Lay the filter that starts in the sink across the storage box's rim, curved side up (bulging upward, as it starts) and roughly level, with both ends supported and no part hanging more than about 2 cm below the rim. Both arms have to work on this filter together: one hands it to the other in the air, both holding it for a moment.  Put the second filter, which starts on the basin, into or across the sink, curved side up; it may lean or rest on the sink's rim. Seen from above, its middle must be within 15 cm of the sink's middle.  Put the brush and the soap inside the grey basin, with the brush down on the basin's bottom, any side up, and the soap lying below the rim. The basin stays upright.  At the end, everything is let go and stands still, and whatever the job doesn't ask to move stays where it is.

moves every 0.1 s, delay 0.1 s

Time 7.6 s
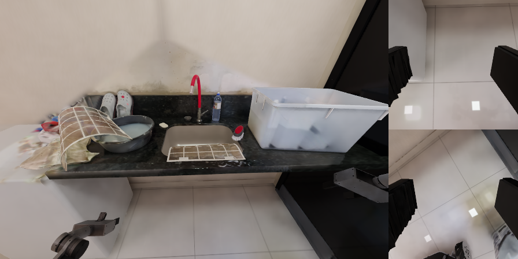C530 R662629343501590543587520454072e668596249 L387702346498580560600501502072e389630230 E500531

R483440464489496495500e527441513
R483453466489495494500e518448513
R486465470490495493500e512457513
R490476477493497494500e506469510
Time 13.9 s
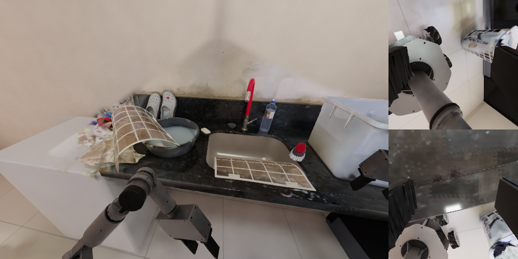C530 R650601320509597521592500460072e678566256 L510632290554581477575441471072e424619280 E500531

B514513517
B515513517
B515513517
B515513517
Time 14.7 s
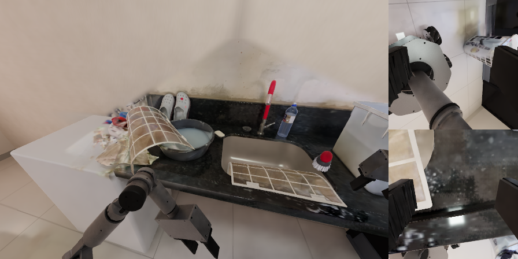C530 R653602325509597521592500461072e681567262 L512633294555581478576441472072e427620284 E500531

B515513516
B515513517
B515512517
B515512517
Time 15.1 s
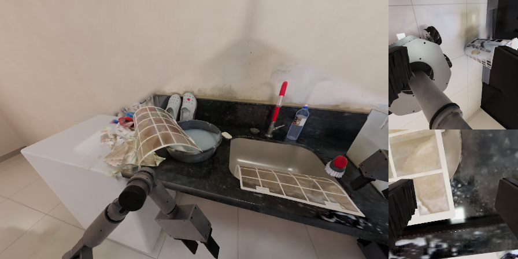C531 R648602325509597521592500461072e676566261 L508633294555581478576441472072e422619283 E500531

B514512517
B514512517
B514513517
B515513517
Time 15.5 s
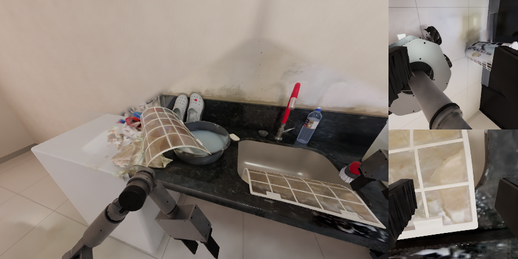C530 R648600323509597521592500460072e675565259 L507631293555581477575441471072e421618283 E500531

B515513517
B515512517
B511509512
B507505507
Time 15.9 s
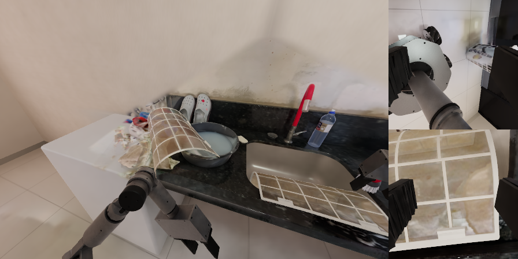C530 R650601325509597521592500461072e678566261 L509632294555581478576441472072e424619283 E500531

hold
hold
hold
hold
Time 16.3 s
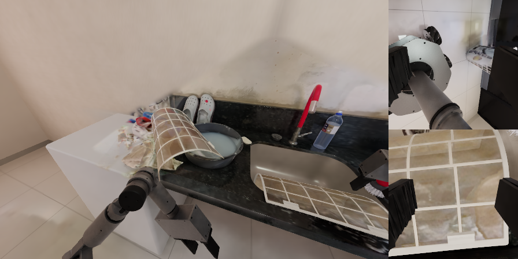C530 R652600322509597521592500460072e679564258 L511631293554581477575441471072e425618283 E500531

hold
R508499505501505499500e501497500
R530496516502517498500e502487499
R555492524503529496500e503477500
R569490524504533493500e503473501
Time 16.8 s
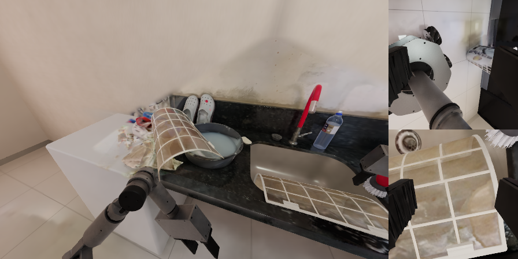C530 R664598328518596521579499438072e680560258 L511631293554581477575441471072e425618283 E500531

R565490518504530492500e501476503
R544493510503519494500e500484503
R517497504501507497500e500493501
R503500500
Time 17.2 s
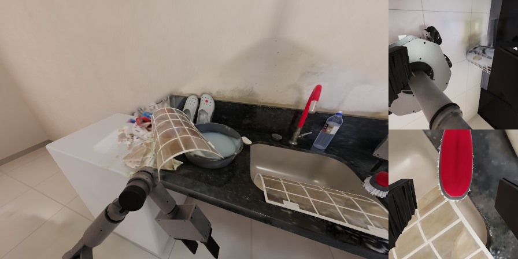C530 R683595334532593519557497418072e680553259 L511631293554581477575441471072e425618283 E500531

hold
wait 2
R504511504499500501500e500500500
R514533511498501502500e500499499
R524548512498503501500e501498498
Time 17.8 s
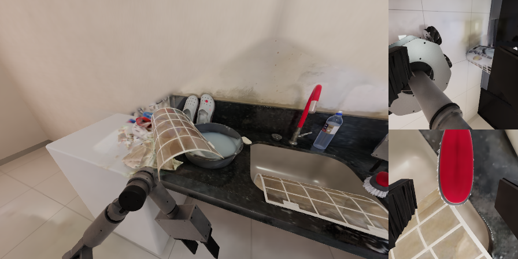C530 R685599336531593518557497418072e680552259 L511631293554581477575441471072e425618283 E500531

R523540506498503500500e501498498
R511518500e500499499
R502503500
hold
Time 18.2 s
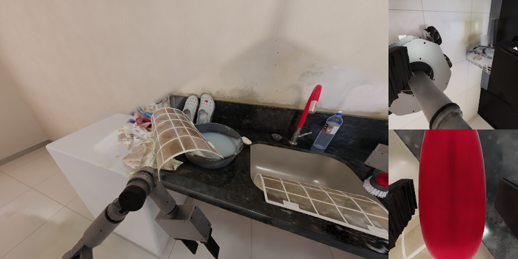C530 R692611339531594515554496416072e680552258 L511631293554581477575441471072e425618283 E500531

hold
hold
R500500500500500500460
R500500500500500500460
R500500500500500500460
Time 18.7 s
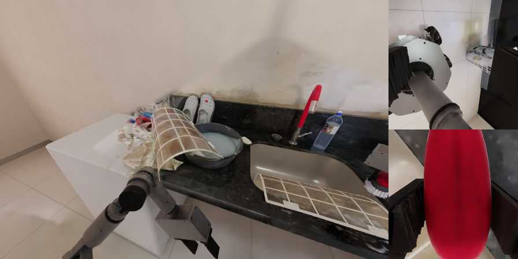C530 R691611339531594515554496416047e680552258 L511631293554581477575441471072e425618283 E500531

R500500500500500500460
R500500500500500500460
R500500500500500500460
hold
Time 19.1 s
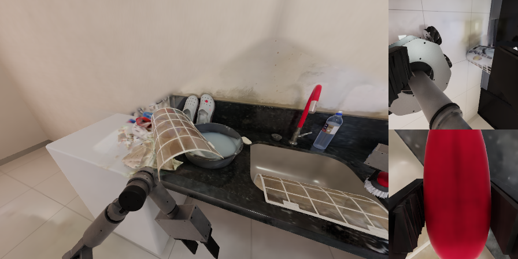C530 R691611339531594516554496416047e680550259 L511631293554581477575441471072e425618283 E500531

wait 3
R501486500496495494490e499490507
R500454503488485482490e495468524
R492434508483478475490e489456539
R487448510486482480490e488467534
R492479506494493491490e493486517
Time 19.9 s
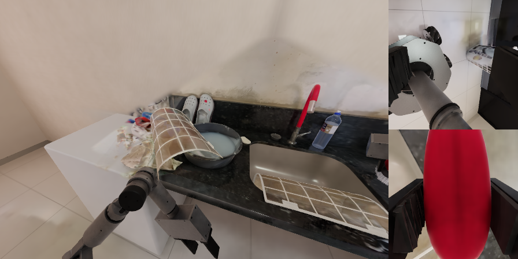C530 R690592340551586509567467433047e678540268 L511631293554581477575441471072e425618283 E500531

R498497502
hold
hold
hold
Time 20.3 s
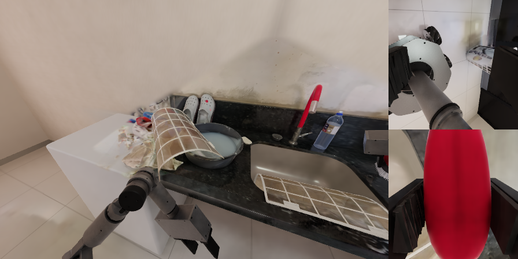C530 R688589341555583508567462436047e676537272 L511631293554581477575441471072e425618283 E500531

R483495516502492501490e498497505
R432481554507470505490e491488519
R366464582511446509490e482479534
R406475550507464505490e487486524
R382471534507459505490e482485528
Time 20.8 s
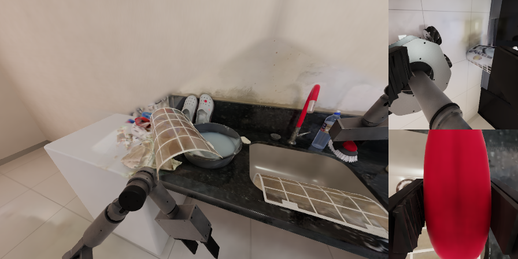C530 R654580363536585539592473473047e671532280 L511631293554581477575441471072e425618283 E500531

R319461525510438507490e473480538
R381473508507461504490e481487526
R409481489504470503490e483491520
R413482484504471504490e485492517
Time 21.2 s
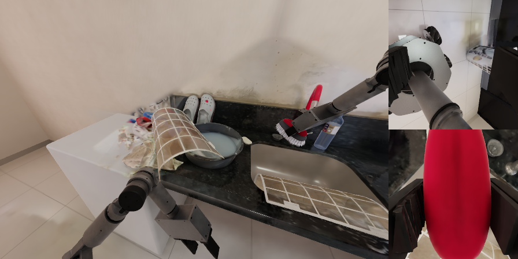C530 R601569368497581559593480532047e664526290 L511631292554581477575441471072e425618283 E500531

R455491490502486502490e492496509
R493499498
hold
hold
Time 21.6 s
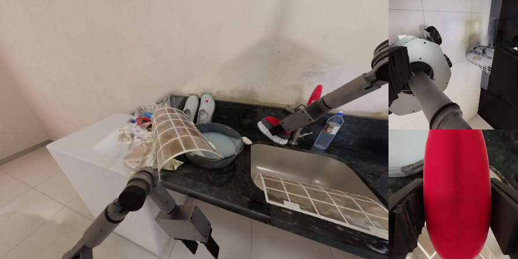C530 R584565365483579559586482548047e659524295 L511631292554581477575441471072e425618283 E500531

hold
R498499504501499499490e498500503
R490495516501496497490e489498513
R479491529502493495490e476498526
R467493539501490493490e464502537
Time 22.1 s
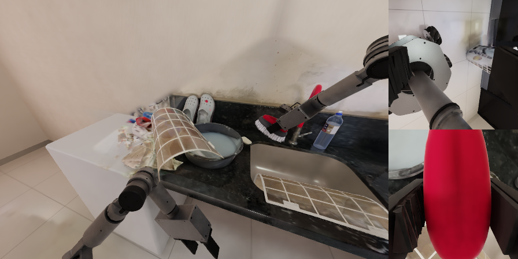C530 R582563370484578560583478552047e655524299 L511631292554581477575441471072e425618283 E500531

R456503544499488493490e453510545
R446517543496486494490e445521547
R442535537492486495490e440532545
R443554527488487498490e439543538
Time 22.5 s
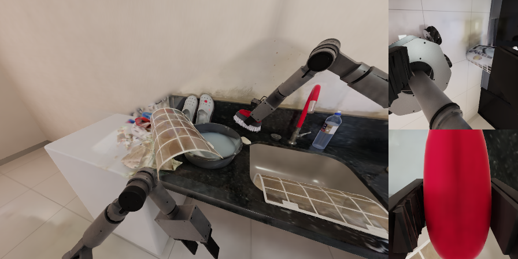C530 R562566388480581555569472567047e636530316 L511631292554581477575441471072e425618283 E500531

R447569515485488499490e443550529
R455577503483489500490e448552519
R463575493483491501490e457548510
R474562488486494501490e468538504
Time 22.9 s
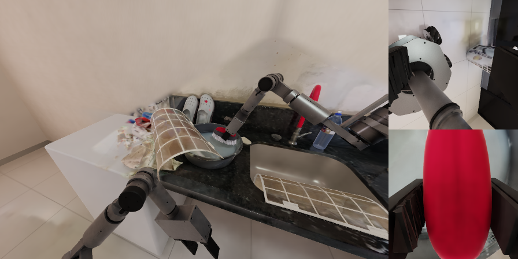C530 R541594393474591532555487583047e613549327 L511631292554581477575441471072e425618283 E500531

R485538489491496501490e481523501
R495515495496498500490e493509500
R499503499
hold
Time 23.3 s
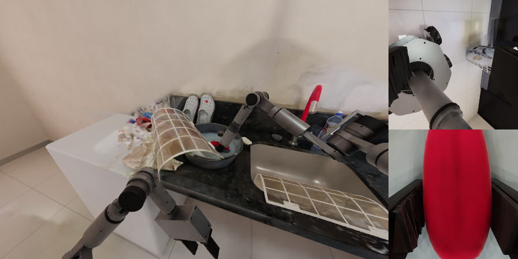C530 R537609390473594520551497586047e606558327 L511631292554581477575441471072e425618283 E500531

hold
hold
R500499500500500500526
R500500500500500500526
R500500500500500500516
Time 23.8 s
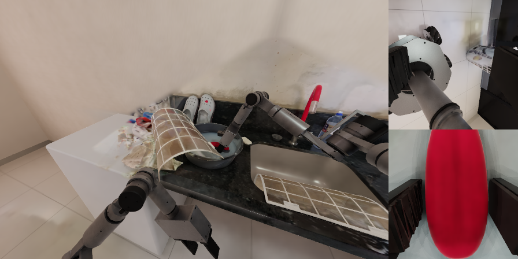C530 R537608390473594520551496586072e606558328 L511631292554581477575441471072e425618283 E500531

hold
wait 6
R504469507501506505500e504488501
R515402518501517515500e512461501
R525353517502523523500e517441497
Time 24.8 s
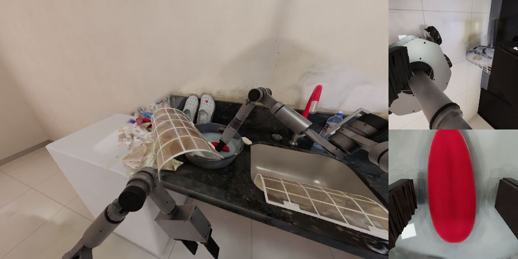C530 R538598392469593522557500582072e607554327 L511631292554581477575441471072e425618283 E500531

R522375507502517520500e516451495
R511444501501506509500e507477496
R502489500
hold
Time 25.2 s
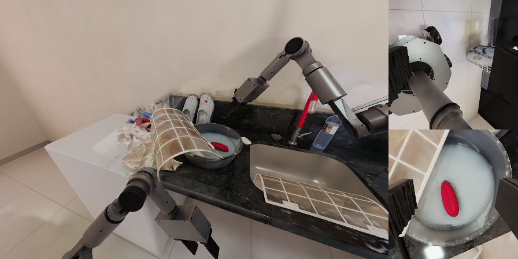C530 R544558395455584531570512570072e612539327 L511631292554581477575441471072e425618283 E500531

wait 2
R536538526497514494500e510509500
R616608562492539482500e526524497
R594585543493529486500e520519498
R579561519495520488500e515514497
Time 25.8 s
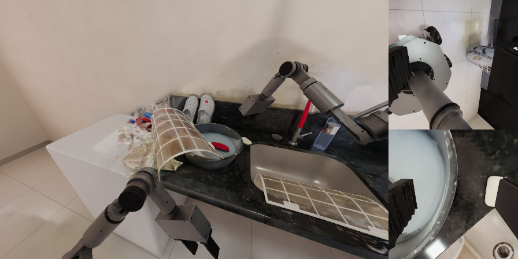C530 R570583410478591535590505544072e617543326 L511631292554581477575441471072e425618283 E500531

R547532513499512493500e509507498
R519514502499504497500
R498498500
hold
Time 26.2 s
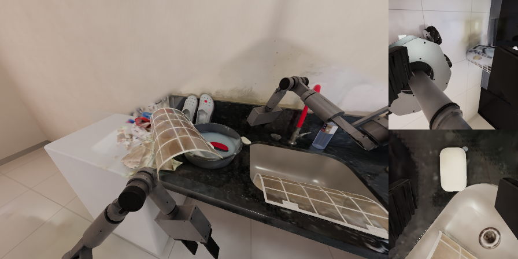C530 R586596414491593535595498531072e620547326 L511631292554581477575441471072e425618283 E500531

hold
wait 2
R497511508e493503502
R492540522501499501500e479513505
R488561526501499500500e471521506
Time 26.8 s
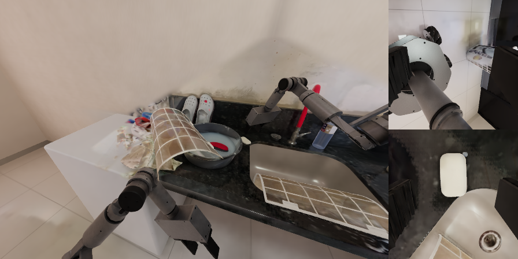C530 R584601419489592538595499532072e616548326 L511631292554581477575441471072e425618283 E500531

R493557515e476519504
R495526505e490508501
R498505500
hold
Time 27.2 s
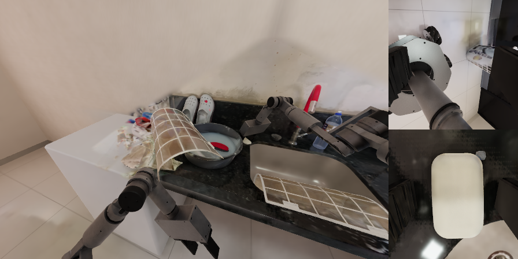C530 R583617423490593536595498532072e610554327 L511631292554581477575441471072e425618283 E500531

hold
hold
hold
R500500500501499500460
